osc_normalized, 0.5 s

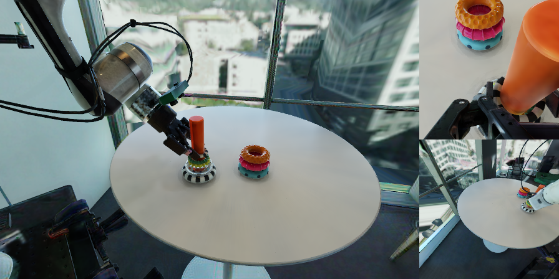R 520 7 91, 48 -56 -67, -76 -65 0, 60. Camera 212 -419 417, 55 68 -48, 78 -63 1

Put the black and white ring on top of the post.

[0.001, -0.002, 0.007, 0.000, 0.000, 0.000, 0.55]
